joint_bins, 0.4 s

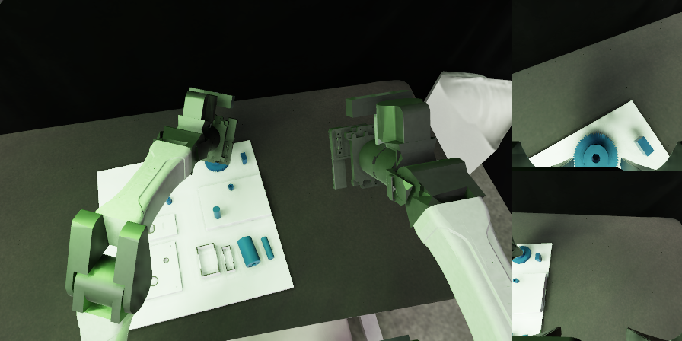R joints 1 73 71 -42 0 0, 334 -249 220, 72 1 -69, 0 -100 0, 74. L joints -26 135 113 -27 0 0, 527 -5 56, 60 -29 -75, -43 -90 0, 54. Camera 14 -4 827, 50 -9 -86, -19 -98 0

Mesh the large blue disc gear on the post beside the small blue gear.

128 128 128 128 128 128 255 128 128 128 128 128 128 184
